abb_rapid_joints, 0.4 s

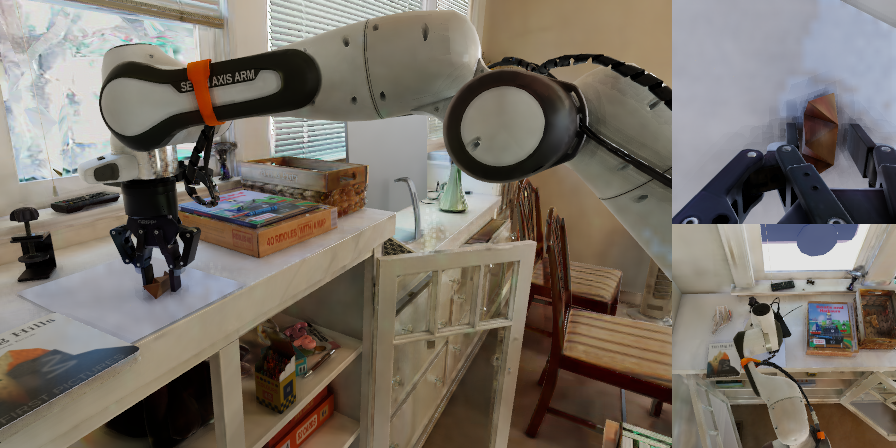R joints 11 44 6 -55 -4 99 -100, 732 190 15, -2 0 -100, -90 -43 2, 42. Camera 146 558 303, 54 -79 -29, -82 -57 0
MoveAbsJ [11.0,43.8,6.3,-55.1,-4.4,98.7,-99.6], vmax, fine, tool0;
g_MoveTo 41.9;

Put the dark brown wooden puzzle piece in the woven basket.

MoveAbsJ [10.7,43.2,6.4,-56.4,-4.2,100.3,-99.7], vmax, fine, tool0;
g_MoveTo 42.4;
